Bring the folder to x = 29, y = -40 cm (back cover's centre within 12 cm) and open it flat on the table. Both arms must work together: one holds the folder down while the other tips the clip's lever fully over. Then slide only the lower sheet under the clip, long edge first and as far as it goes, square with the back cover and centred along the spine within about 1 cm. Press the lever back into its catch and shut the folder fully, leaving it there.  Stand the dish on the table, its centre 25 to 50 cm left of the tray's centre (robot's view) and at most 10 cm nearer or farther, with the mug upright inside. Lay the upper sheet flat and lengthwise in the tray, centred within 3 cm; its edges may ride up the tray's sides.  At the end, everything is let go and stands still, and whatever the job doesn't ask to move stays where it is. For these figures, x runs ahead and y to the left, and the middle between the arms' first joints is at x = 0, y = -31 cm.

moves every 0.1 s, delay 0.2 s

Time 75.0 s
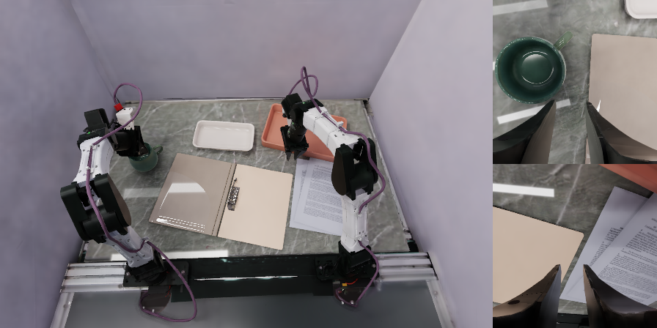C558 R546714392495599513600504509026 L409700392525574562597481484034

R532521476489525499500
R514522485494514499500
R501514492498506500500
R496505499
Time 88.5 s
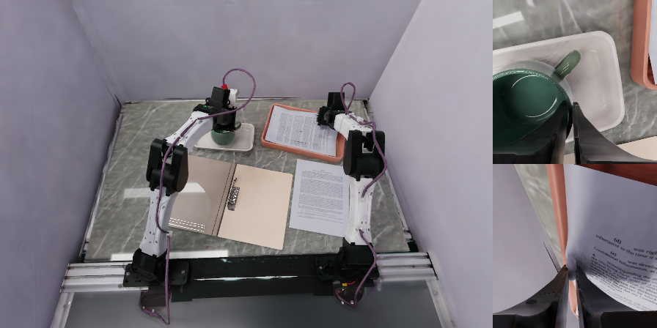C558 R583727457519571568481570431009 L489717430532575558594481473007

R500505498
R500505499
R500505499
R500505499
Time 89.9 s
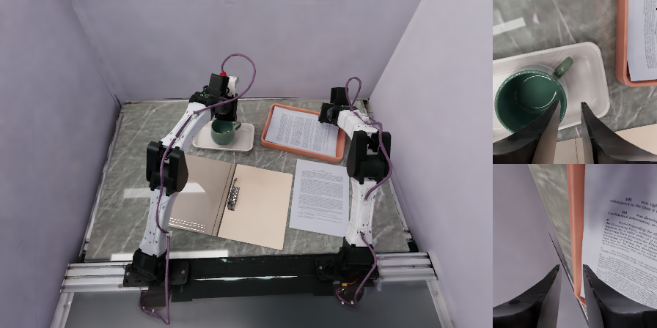C558 R583718453518573566481568430025 L489702431532573560594482472024

R459503413476465488500 L449499415474498516500
R458510411475462487500 L447496417476498516500
R459508410475461487500 L446496419477497516500
R461503409477460488500 L447504422477498516500
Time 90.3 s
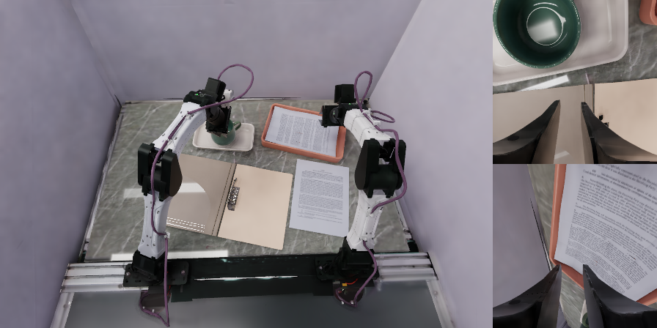C558 R577705435513577562500563422025 L480704412521588541596488476024

R462500408478459489500 L450510424478498515500
R463501407479458490500 L463517445484498511500
R465503405478458490500 L476521465490499507500
R466504405478459490500 L487512486496499504500
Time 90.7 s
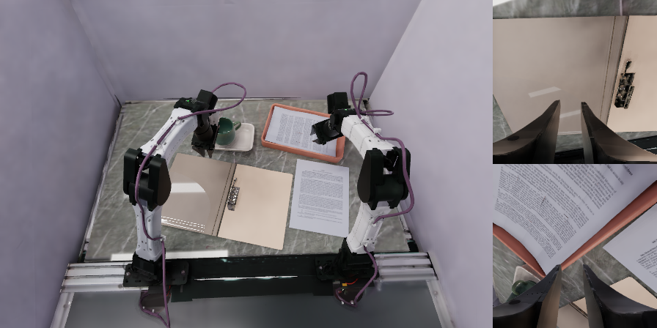C558 R566708409502589546539541418025 L465707388506598519598498479024

R468503405478459490500 L493504496
R469503404478459491500 L496496501
R471502404478460492500 L496495501
R474502404478460492500 L496495499
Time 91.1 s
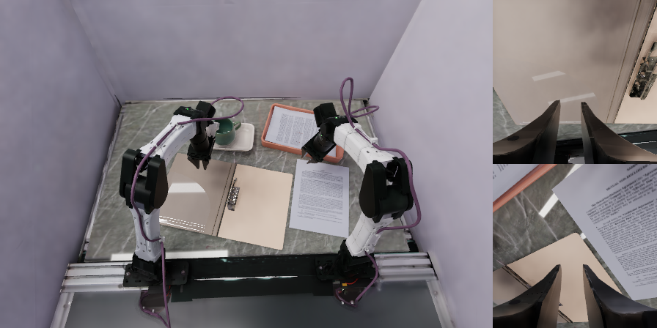C558 R555710385497596529571522433025 L461712381501599512598501479024

R476502404478461493500 L496495498
R482513418481468494500 L496495498
R488523431484474495500 L496495497
R497528454488484496500 L497495497
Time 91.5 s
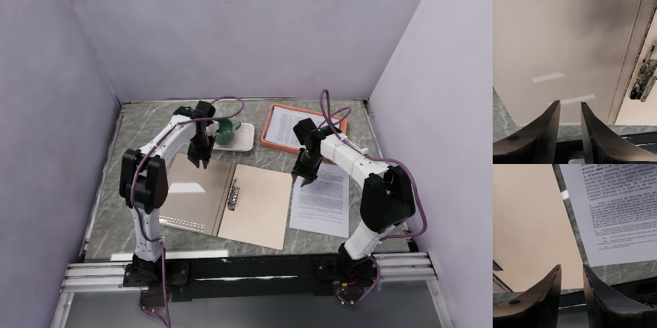C558 R546712361497599511593507463025 L461712382501599513598501480024

R501528473493491498500 L499496497
R500516489497496500500 L499499496
R500510493498497500500 L500501497
R500504493497498500500 L500502498
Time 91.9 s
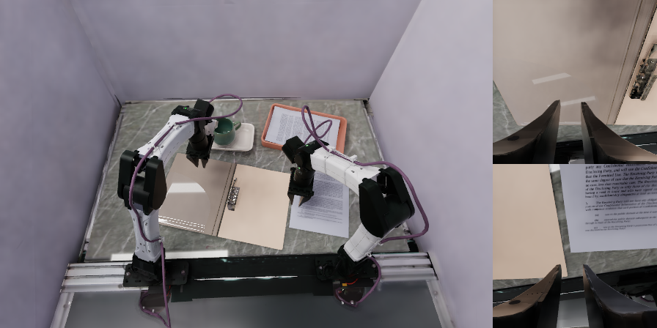C558 R544720348500600501597500478025 L461710382501599514598501480024

R501502491497498500500 L500501499
R502502489496498499500
R502502488496498499500
R502501489496498499500
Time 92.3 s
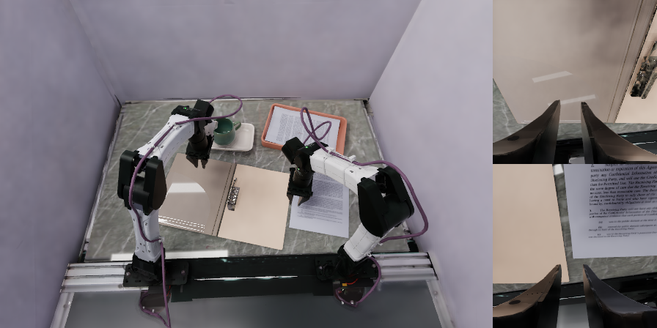C558 R544721349499600503598501478025 L460710381501599513598502480024

R502501491496498499500
R501499493497499499500
R501499495
R501500496
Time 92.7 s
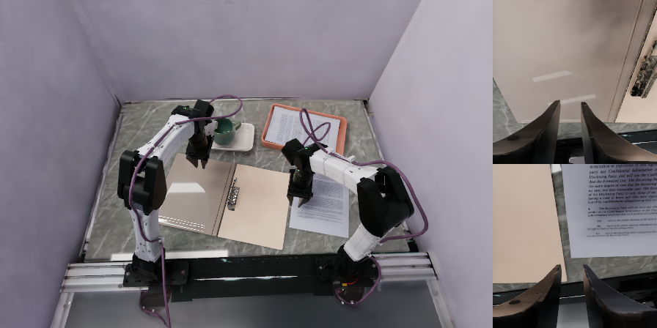C558 R544722348500600501598501479025 L460710381501599513598502480024

R501500498
hold
hold
hold
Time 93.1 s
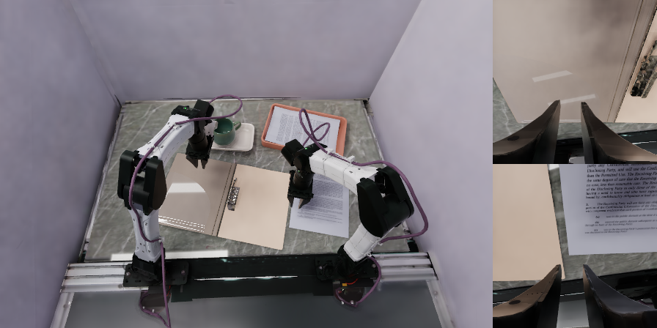C558 R544722347500600500598500480025 L460710381501599513598502480024

hold
R500509500500500500495
R499518500500500500495
R499530499
R497538502
R495534506504500502500
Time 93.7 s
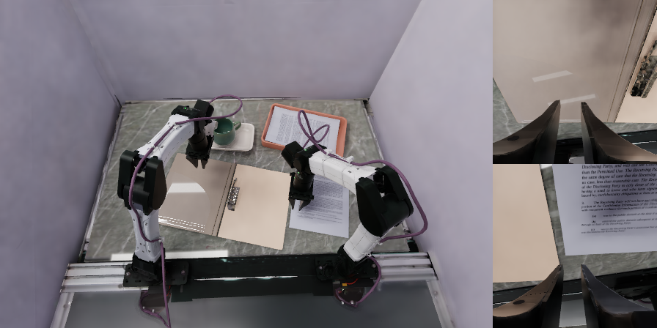C558 R545724345502600497598498480021 L460710381501599513598502480024

R493528510505500503500
R492518513506500504500
R492513513506500503500
R494508510505500503500
